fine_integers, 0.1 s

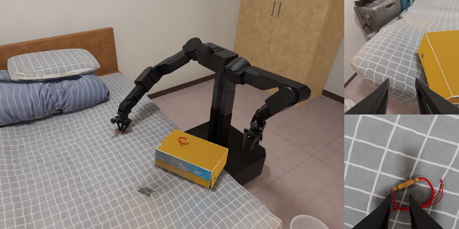R 586 -233 18, 29 10 -95, 30 -95 -1, 27. L 153 472 173, 85 37 -38, 39 -92 -2, 39. Camera 1067 1112 1097, -46 -69 -56, -83 55 0
58588,-23261,1848,-30154,-4665,-4755,2696,15265,47199,17302,-23777,-4657,-15914,3938

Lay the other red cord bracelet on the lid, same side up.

58411,-22621,1100,-30093,-4764,-4689,2780,15262,47196,17299,-23792,-4660,-15893,3976
